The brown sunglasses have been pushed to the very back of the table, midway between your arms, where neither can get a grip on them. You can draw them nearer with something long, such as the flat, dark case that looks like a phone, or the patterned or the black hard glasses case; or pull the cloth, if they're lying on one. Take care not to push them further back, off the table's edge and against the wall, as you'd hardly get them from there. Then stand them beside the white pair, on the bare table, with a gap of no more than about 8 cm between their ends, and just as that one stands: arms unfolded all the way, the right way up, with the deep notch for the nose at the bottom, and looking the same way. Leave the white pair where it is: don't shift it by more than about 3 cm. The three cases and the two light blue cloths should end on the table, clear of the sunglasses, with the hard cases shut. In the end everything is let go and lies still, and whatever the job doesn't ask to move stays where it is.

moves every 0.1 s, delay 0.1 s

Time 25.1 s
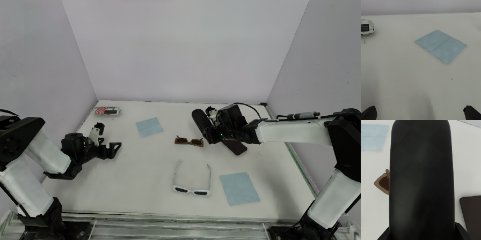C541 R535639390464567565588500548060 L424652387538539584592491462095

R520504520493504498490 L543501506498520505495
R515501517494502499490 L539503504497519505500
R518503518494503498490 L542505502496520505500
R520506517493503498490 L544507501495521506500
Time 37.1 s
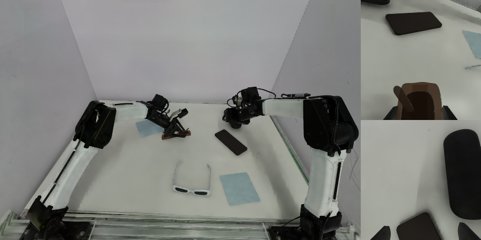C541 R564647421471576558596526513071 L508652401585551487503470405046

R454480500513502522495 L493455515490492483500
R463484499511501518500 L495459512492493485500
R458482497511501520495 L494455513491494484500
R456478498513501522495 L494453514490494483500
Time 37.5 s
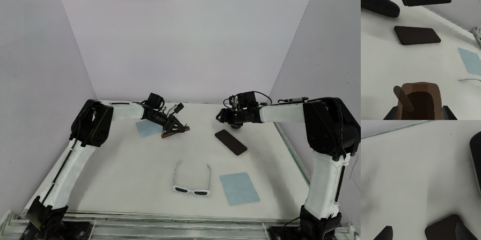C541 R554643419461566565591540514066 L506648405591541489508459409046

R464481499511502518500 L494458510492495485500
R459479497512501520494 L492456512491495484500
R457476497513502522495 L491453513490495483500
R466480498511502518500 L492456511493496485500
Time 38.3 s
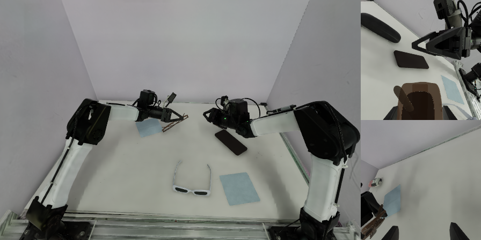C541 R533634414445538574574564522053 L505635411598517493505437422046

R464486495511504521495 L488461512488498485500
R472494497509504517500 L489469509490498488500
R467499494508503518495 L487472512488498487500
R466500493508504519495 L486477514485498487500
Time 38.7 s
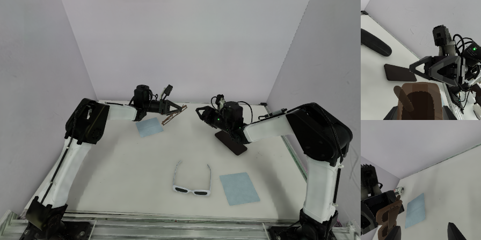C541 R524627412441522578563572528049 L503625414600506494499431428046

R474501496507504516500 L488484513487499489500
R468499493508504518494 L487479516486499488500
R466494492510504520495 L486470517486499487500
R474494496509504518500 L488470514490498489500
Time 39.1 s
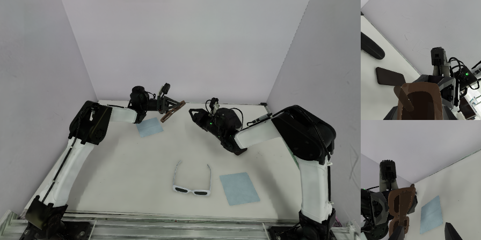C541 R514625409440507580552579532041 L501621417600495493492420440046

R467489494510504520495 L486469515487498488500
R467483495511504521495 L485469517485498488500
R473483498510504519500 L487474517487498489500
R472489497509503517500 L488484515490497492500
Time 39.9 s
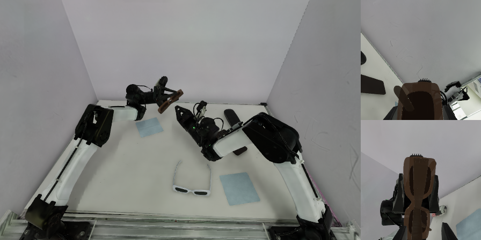C541 R497618407446479581530585543035 L498610421598483492481413455046

R486507501503501507500 L494497509499495496500
R485508503503501506500 L495499508499496497500
R485512501501500505500 L497498504500497498500
R484514499501500504500
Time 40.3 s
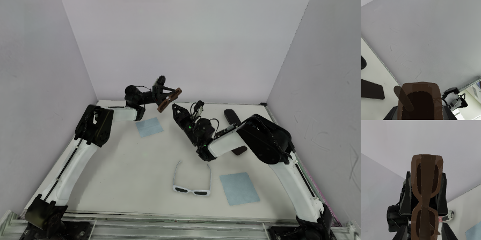C541 R494616408448473581526586545035 L497609423598479496480413455046

R485513499501500504500
R484513500501500504500 L501503499
R487515499500500503500 L502503499
R490515499 L501503499
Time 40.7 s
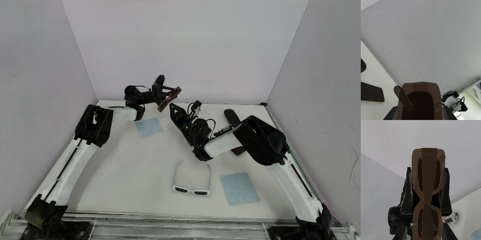C541 R491615408450470581523586546035 L496608424598478497479413454046

R492516498 L501503499
R493516498 L501503499
R493516498 L501503499
R493516498 L501503499
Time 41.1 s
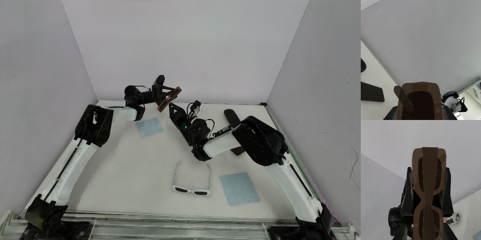C541 R491615408450470581523586546035 L496608424598478497479413454046

R493516498 L501503499
R496511498 L501503499
R499502499 L501503499
R501495500 L501502499
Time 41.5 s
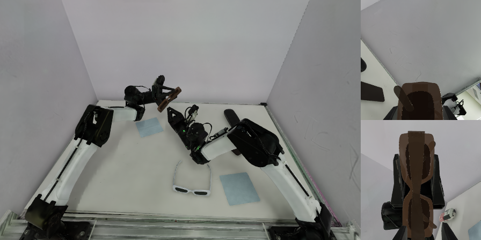C541 R489621408449471581523586545035 L496609424598478498480413455046

R502494500
R501496500
R501498500
hold
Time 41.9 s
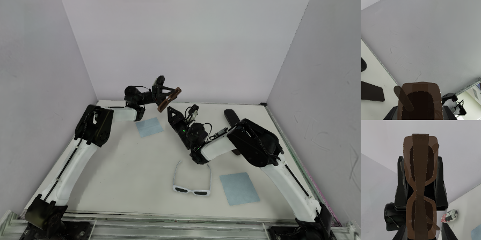C541 R489620407450470581522586546035 L496609424598478498480413455046

hold
R497496506501500500500
R495494510
R495494511
R494503512499499498500
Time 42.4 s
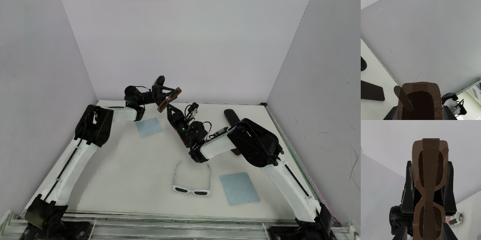C541 R488616408451467580520586547035 L496609424598479497480413455046

R493514512497499496500
R492518513496499495500
R494518511496499495500
R495517512496499495500
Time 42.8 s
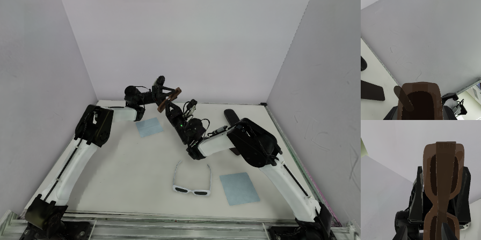C541 R486612410452464580517585549035 L496609424598479497480413455046

R495515512497499495500
R494514514497499495500
R494515512497499495500
R496515510497499495500
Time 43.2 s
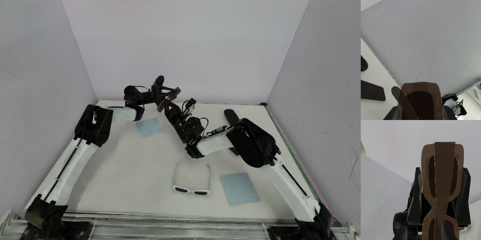C541 R485612411452464580517585549035 L496609424598479498480413455046

R497515508497499495500 L503499498
R498515507497498495500 L504499497
R498515507497498495500 L504499497
R498515507497499495500 L503499497
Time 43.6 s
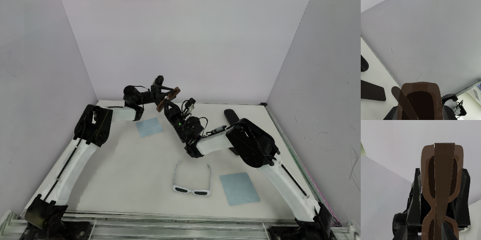C541 R485612412452464580517585549035 L495609425598479498481413455046

R498515507497499495500 L503499497
R497512504497499496500 L503499497
R497509501498499498500 L503499498
R498503498
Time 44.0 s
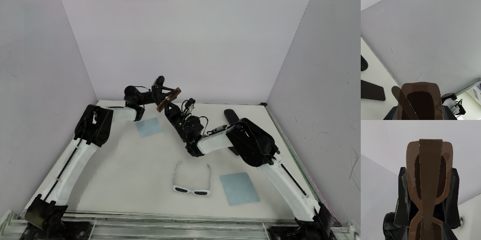C541 R485616414450468580521586547035 L496610424598479497480413455046

R499499498 L495498503
R499499498 L496498503
R499498498 L496498503
R500497498 L496498503
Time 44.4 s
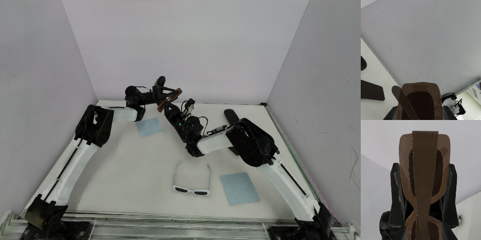C541 R485617414449469581521586546035 L497610423598479497480413455046

R501496499 L496498502
R502496500 L497498501
R502496500 L498498501
R502496500 L499498501
R501496499 L499498501
R502495499501500501495 L499498501
R502494499501500501495 L499498501
R503494499501500501490 L499498501
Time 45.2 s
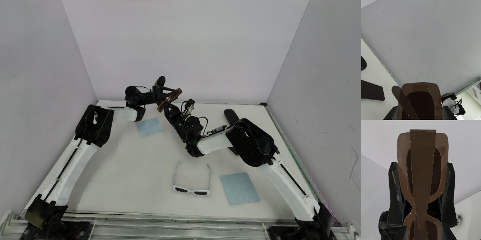C541 R485617414449469581521586546034 L497610423598479497480413455046

R502494498501500501490 L499498501
R501494498501500501490 L499498501
R501495498501500501490
R502494498501500501490 L499498501
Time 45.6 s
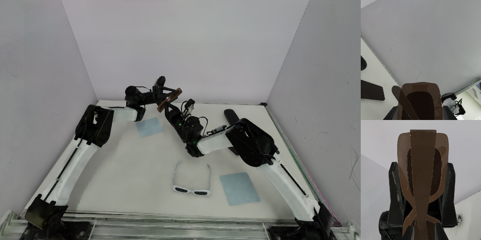C541 R485617414449469581521586546019 L497610423598479497480413455046

R502494498501500501492
R502495498501500501493
R502495498501500500495
R502496499501500500495
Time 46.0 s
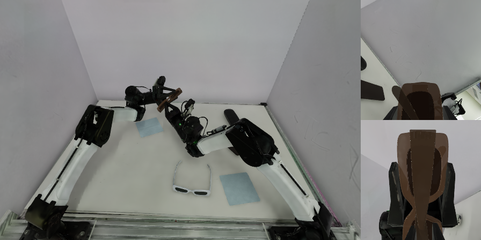C541 R485617414449469580521586546015 L497609423598479497480413455046

R502496499500500500505
R501496498
R501497498
R501497499
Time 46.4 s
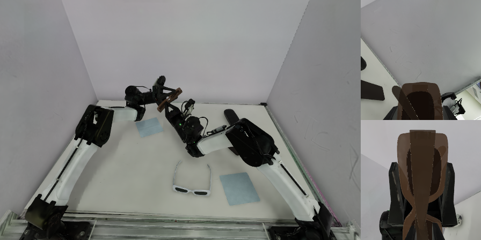C541 R485617414449469580521586547015 L497609423598479496480413455046

R501497500
R500497500
R499497500
R500498501
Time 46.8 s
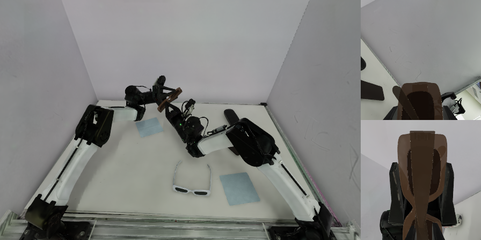C541 R485617414449469580521586547015 L497609423598479496480413455046

R500498501
R500498501
R499498500
R500498500
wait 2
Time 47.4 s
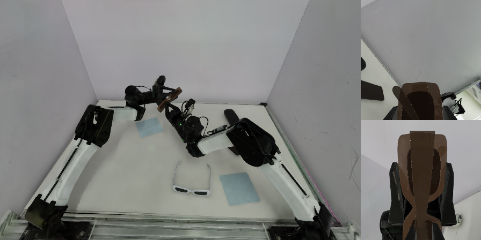C541 R485616414449469580521586546015 L497609423598479496480413455046

hold
hold
hold
L500501500500500500524
L500501500500500500524
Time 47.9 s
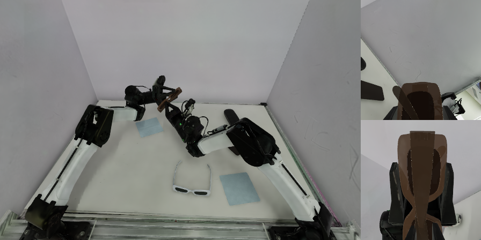C541 R485616414449469580521586546015 L497609423598479497480413455049

L500501499500500500518
L502502498
R500503500 L504502496
R500503500 L504502496
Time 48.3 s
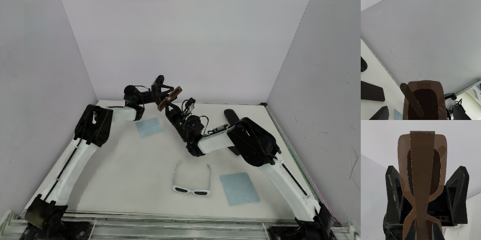C541 R485615414449469580520586546015 L496609424598479498480413455069

R500503500 L504502496
R499504499 L489503500
R499504498500499500500 L474503505501500501500
R498504491498495498500 L466501499505499503500
R498505484497492497500 L460500493507497505500
R495503474496487496500 L463496479512495508495
R492495468495483497500 L469475464522495509495
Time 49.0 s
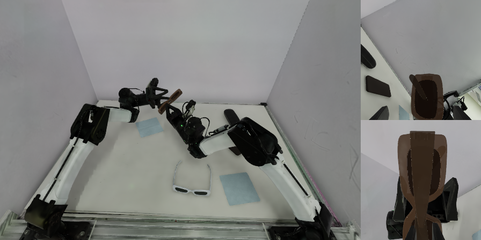C541 R486618412447472580522587545015 L489613426598480501483412456069

R489494463494480497500 L476459456531495510493
R486497460493479497500 L480460457534495512493
R484503459492478495500 L482476463530495515493
R483510459491477494500 L483495469525495517493
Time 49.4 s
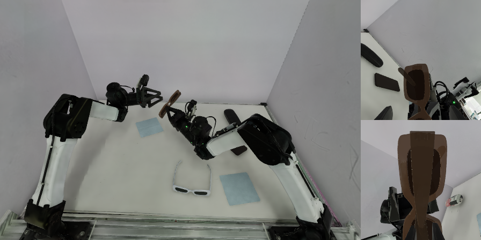C541 R486615402434477572518588544015 L480606414599490506496423436060

R484514459491477493500 L484508472520496519493
R485515459491478493500 L485512472518497520493
R486515458490478493500 L486513472518498521493
R486514457490478493500 L486512471518499522493
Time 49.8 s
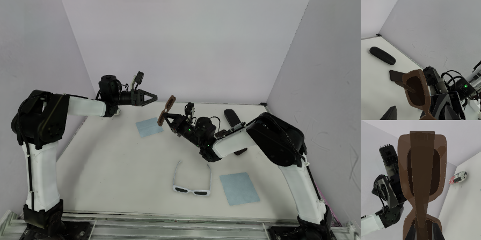C541 R484617392421486560515590540015 L476604406599504511511440421050

R486515457490477493500 L486513469517500523493
R487515457490478493500 L487515467515501523493
R488518457490478493500 L488516465515503524493
R489520456490478492500 L490514464514505524493
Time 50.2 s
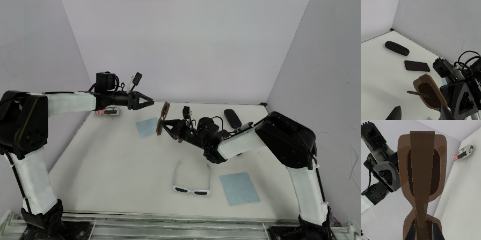C541 R482619381411494545512592536015 L472606400596523517525460412040

R489521456490478492500 L490513464514507524493
R490521456490478492500 L493508464515509523493
R490521456490478493500 L494503465516510523493
R491522455490478493500 L494498467516511522493
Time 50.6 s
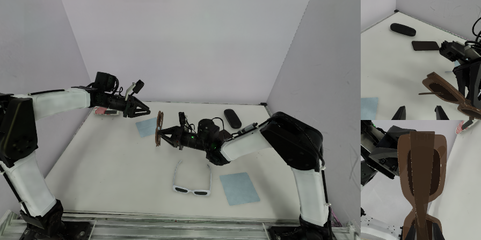C541 R480622370404502527511594532015 L469612393588543518529479407031

R492523455489478492500 L494496468516513521493
R493523455489478492500 L494496469515514521493
R493523455489478492500 L494498469514514521493
R494522455490478492500 L495499468513515521493
